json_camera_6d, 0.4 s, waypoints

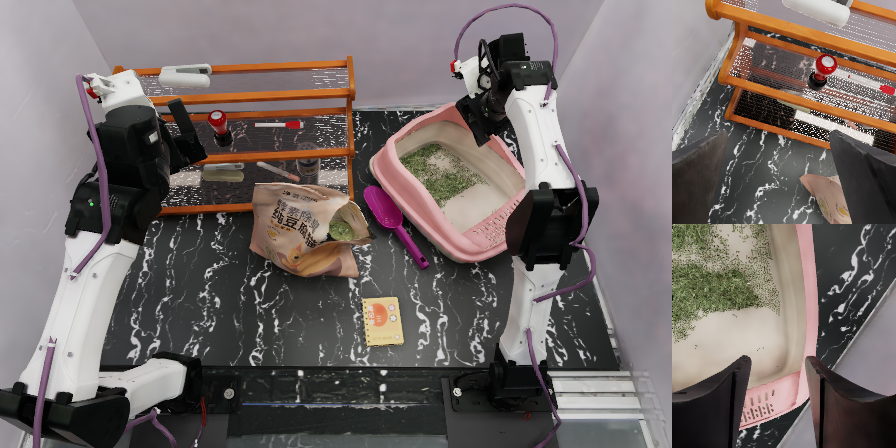R 328 -196 973, 2 4 100, 84 -55 1, 48. L -291 -132 753, -28 -59 76, 94 -34 8, 87. Camera 934, -1 -51 -86
{"right": {"position": [0.328, -0.196, 0.973], "rotation": [-0.548, -0.835, 0.044, 0.836, -0.548, 0.010], "gripper": 0.048}, "left": {"position": [-0.291, -0.132, 0.753], "rotation": [-0.216, -0.732, -0.646, 0.936, -0.344, 0.078], "gripper": 0.087}}

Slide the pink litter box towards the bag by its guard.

{"right": {"position": [0.357, -0.202, 1.002], "rotation": [-0.645, -0.750, 0.148, 0.756, -0.654, -0.020], "gripper": 0.048}, "left": {"position": [-0.291, -0.132, 0.753], "rotation": [-0.216, -0.732, -0.646, 0.936, -0.344, 0.078], "gripper": 0.087}}
